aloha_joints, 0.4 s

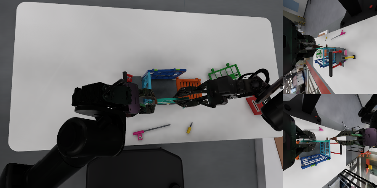R joints -42 -53 53 -113 -27 33 54, 391 -56 161, -5 72 -69, 100 4 -2, 8. L joints -22 34 -26 -132 169 -58 81, 374 41 219, 3 -71 -71, 100 4 0, 15. Camera 300 194 843, 15 -18 -97, -3 -98 18
[-0.383, 0.596, -0.452, -2.295, 2.957, -1.015, 1.419, 0.15, -0.731, -0.920, 0.927, -1.980, -0.467, 0.574, 0.940, 0.08]

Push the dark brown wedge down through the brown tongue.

[-0.372, 0.593, -0.445, -2.288, 2.958, -1.005, 1.411, 0.00, -0.729, -0.920, 0.929, -1.980, -0.465, 0.575, 0.938, 0.00]
